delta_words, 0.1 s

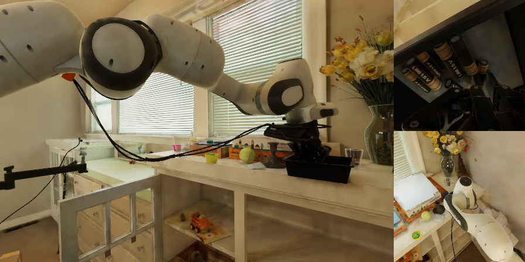R 369 147 615, 32 92 23, -38 -10 92, 15. Camera 164, 0 3 100, 100 2 0

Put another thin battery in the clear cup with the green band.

R right 2 down 4 near 1 tipnear 1 cw 1 close 1
